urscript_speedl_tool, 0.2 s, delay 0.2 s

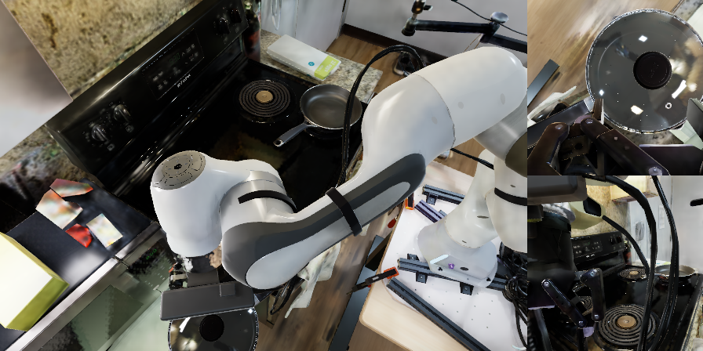R -92 645 112, 4 96 -29, -99 0 -14, 79. Camera 882, 0 85 53, 100 0 0

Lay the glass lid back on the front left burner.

speedl(in_tool([0.024, 0.028, 0.012, -0.01, 0.02, 0.05]), a=5)
rq_move(14)
